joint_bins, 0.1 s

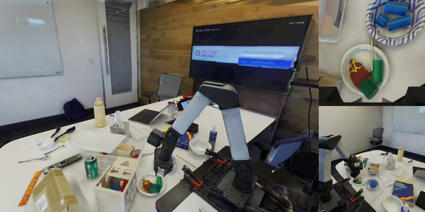R joints 25 111 50 -12 15 65, 311 138 112, 36 -12 -93, -65 -74 -16, 35. Camera -91 567 678, 66 -67 -34, -70 -71 4

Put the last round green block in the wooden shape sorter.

128 134 128 135 132 128 127
